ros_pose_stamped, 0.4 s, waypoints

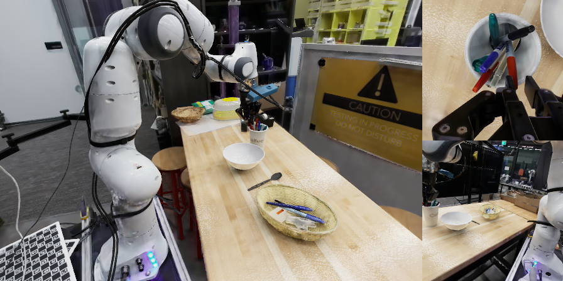R 572 222 151, 11 2 -99, -99 -6 -11, 20. Camera 3 -513 543, 39 80 -46, 88 -47 -6
pose: {position: {x: 0.5724, y: 0.2221, z: 0.1509}, orientation: {x: -0.727, y: 0.684, z: -0.032, w: 0.047}}
gripper: {position: 0.0203}

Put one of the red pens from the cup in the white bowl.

pose: {position: {x: 0.5759, y: 0.2244, z: 0.1504}, orientation: {x: -0.737, y: 0.673, z: -0.034, w: 0.056}}
gripper: {position: 0.0200}
